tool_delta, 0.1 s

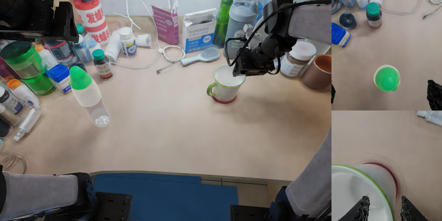R 222 469 447, -22 93 31, 97 20 12, 34. L -239 239 342, 3 87 48, 100 1 -8, 94. Camera 557, -3 84 55, 100 4 0

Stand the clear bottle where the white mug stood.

R496502499498498500501 L500500500
